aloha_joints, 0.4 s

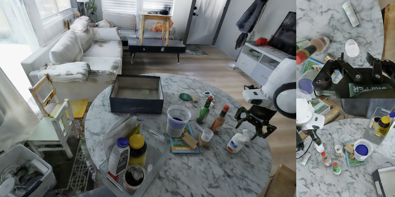R joints -15 -14 -9 -161 -2 148 -103, 343 -146 131, 0 1 -100, -99 16 0, 68. Camera 339 478 607, 57 -55 -61, -65 -75 8
[-0.262, -0.251, -0.155, -2.804, -0.030, 2.579, -1.805, 0.78]

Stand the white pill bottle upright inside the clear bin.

[-0.256, -0.212, -0.157, -2.805, -0.023, 2.617, -1.802, 0.77]
